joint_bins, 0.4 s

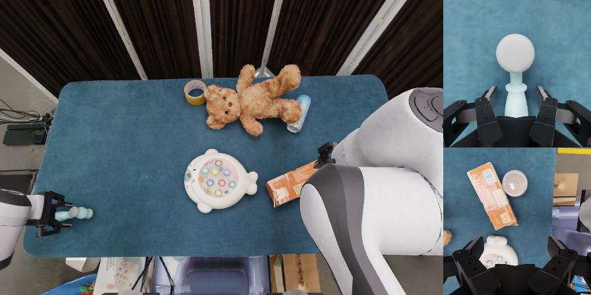R joints -1 -41 0 -153 0 111 44, 326 -257 316, -2 0 -100, -100 0 2, 85. L joints 10 17 30 -149 -41 148 117, 293 495 23, 3 -25 -97, -99 -10 0, 52. Camera 207 -33 854, 37 1 -93, 0 -100 -1

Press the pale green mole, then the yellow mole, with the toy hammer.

128 128 128 128 128 128 128 255 129 128 128 128 128 128 128 37
